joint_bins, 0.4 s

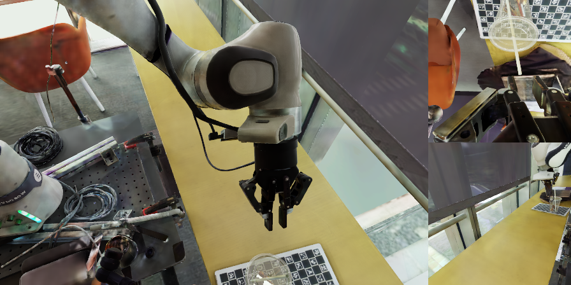R joints 11 19 -34 -114 -40 128 101, 526 -333 269, -19 -61 -77, 98 -15 -12, 27. Camera 356 -457 756, 21 56 -80, 94 -35 0

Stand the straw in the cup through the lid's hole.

done
